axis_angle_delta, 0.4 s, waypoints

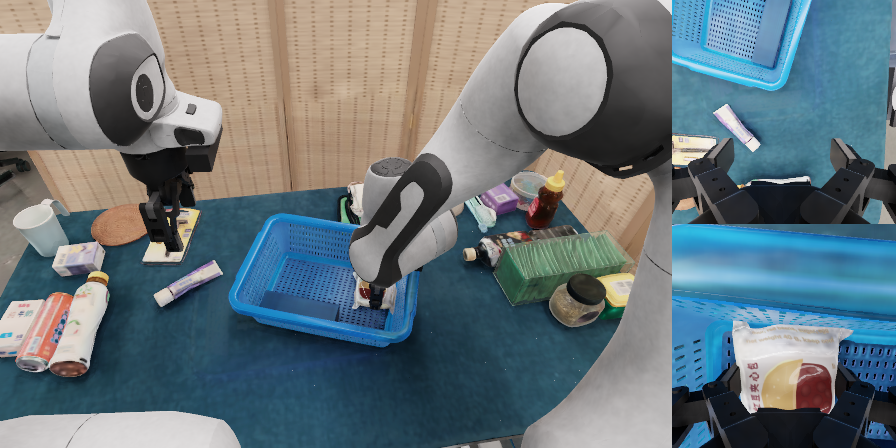R 432 -65 20, 0 1 -100, -98 20 0, 74. L 339 253 322, 4 1 -100, -100 -1 -4, 85. Camera -106 46 737, 72 -3 -69, -4 -100 0

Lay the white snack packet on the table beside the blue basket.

right position: -0.1 0.0 -0.1; rotation: -0.10 0.82 0.56 0.9; gripper: 7.4
